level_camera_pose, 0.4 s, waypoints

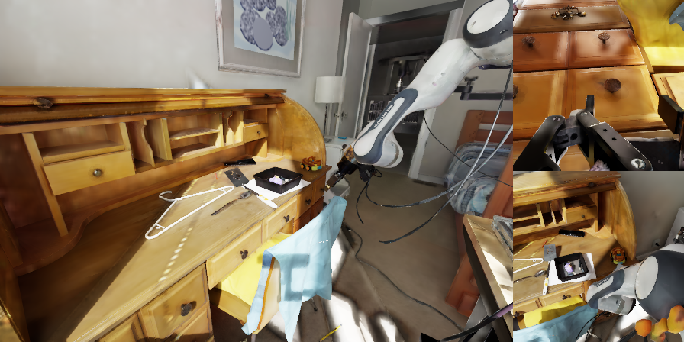R 327 411 880, -41 87 28, -65 -6 -76, 64. Camera 404, -1 35 94, 100 2 0
R582603470459587528435494424064

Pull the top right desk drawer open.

R565629483454584530437493423064
